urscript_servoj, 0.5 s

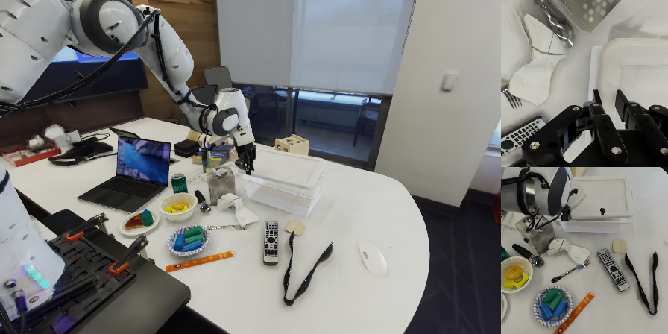R joints -8 47 -3 -98 0 158 79, 712 -135 171, 22 -7 -97, 97 3 22, 23. Camera -49 -614 642, 76 47 -45, 52 -85 -2
servoj([-0.1344, 0.8207, -0.0556, -1.7071, -0.0067, 2.7602, 1.3747])
rq_move(187)

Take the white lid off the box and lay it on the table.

servoj([-0.1558, 0.8096, -0.1108, -1.7476, 0.0477, 2.7727, 1.4791])
rq_move(254)
